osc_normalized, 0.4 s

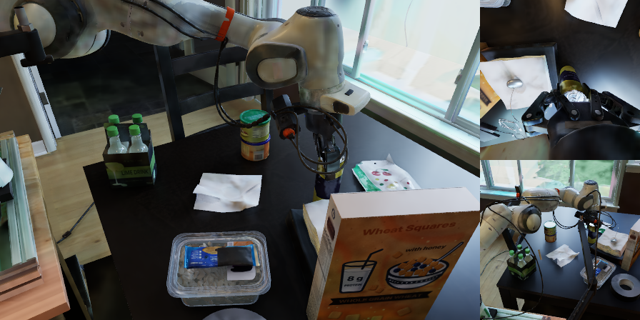R 698 -483 123, 15 -10 -98, 48 88 -1, 58. Camera 197 -922 602, 43 69 -58, 85 -52 0

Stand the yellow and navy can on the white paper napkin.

[-0.230, 0.249, 0.204, 0.011, -0.015, 0.001, 0.60]
